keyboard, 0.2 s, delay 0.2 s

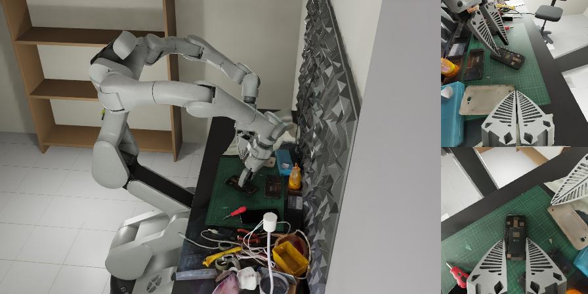R 106 1199 1507, -26 94 23, 66 0 75, 53. L 99 1204 1687, -11 87 -48, -97 1 24, 0. Camera 1244, 0 56 83, 100 0 0

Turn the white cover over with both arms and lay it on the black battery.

R> f1 s1 L> d1 r3 x1
